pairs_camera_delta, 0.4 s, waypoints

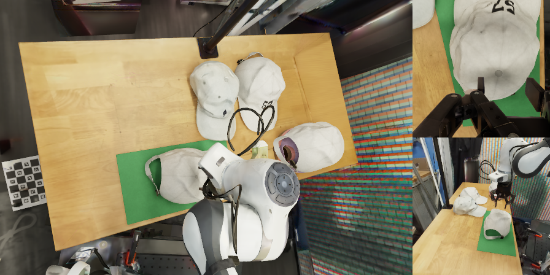R -10 111 753, -38 11 92, 2 99 -10, 50. Camera 886, 38 -12 -92

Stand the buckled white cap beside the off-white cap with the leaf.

position x=+11 y=-6 z=+10 rotation rx=-1.6 ry=+0.4 rz=+0.3
